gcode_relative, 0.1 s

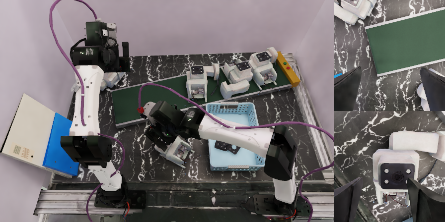R 204 143 145, 28 52 -81, 88 -48 0, 66. L 406 321 313, 69 3 -73, 5 -100 0, 84. Camera -182 65 968, 52 7 -85, 5 -100 -5

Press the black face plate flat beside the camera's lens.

T1 G91 G1 X0.1 Y-0.4 Z0.2 A0.0 B0.0 C0.0 S65.2
T2 G91 G1 X0.0 Y0.0 Z0.0 A0.0 B0.0 C0.0 S84.8
